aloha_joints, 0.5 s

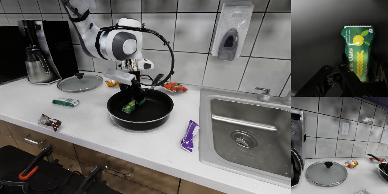R joints -8 21 -2 -131 1 152 1, 522 -90 23, -1 0 -100, 25 97 0, 42. Camera 9 -335 362, 83 30 -47, 34 -94 1
[-0.140, 0.367, -0.029, -2.292, 0.020, 2.654, 0.025, 0.48]

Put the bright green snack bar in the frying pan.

[-0.139, 0.361, -0.030, -2.298, 0.022, 2.655, 0.032, 0.69]
